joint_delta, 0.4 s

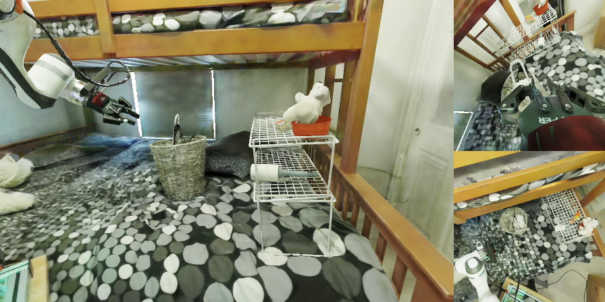R joints 35 13 32 -109 -69 98 -24, 453 426 391, 76 -43 -49, -64 -58 -50, 38. Camera 224 -488 528, 57 77 -30, 80 -60 -1

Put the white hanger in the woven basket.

R499507505512500502500499
